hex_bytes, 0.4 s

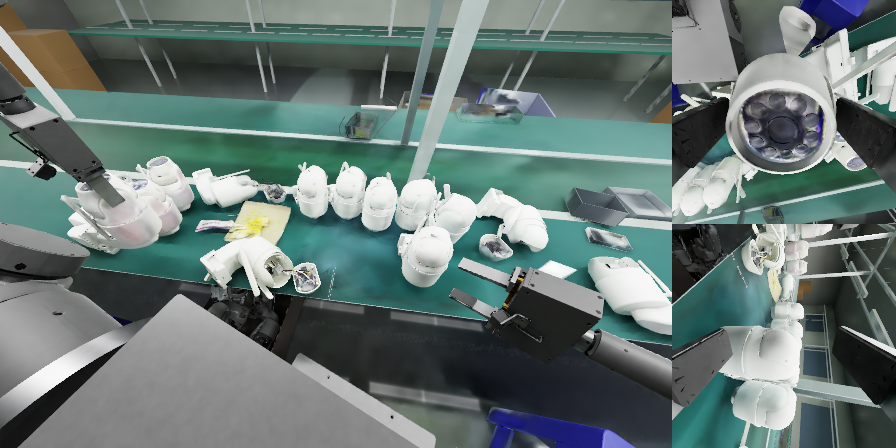R 245 400 213, -73 21 66, -15 -98 14, 86. L -474 300 361, 1 100 2, -86 0 52, 86. Base. Head 27 48. Camera 586, 0 74 67, 100 0 0

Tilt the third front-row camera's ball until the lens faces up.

8028018018027FE7F70148CCA68B6F81B7F185A7A3800800803800800
